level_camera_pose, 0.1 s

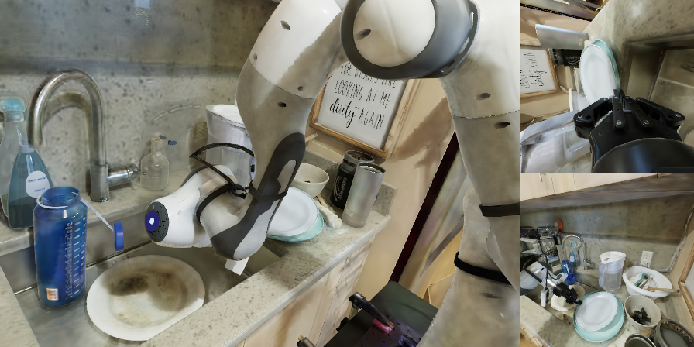R 65 481 712, 56 44 71, -27 90 -34, 8. Camera 661, 7 41 91, 99 -17 0
R516620428556544571473590466008

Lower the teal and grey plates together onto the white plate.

R515620425557544570472590466000
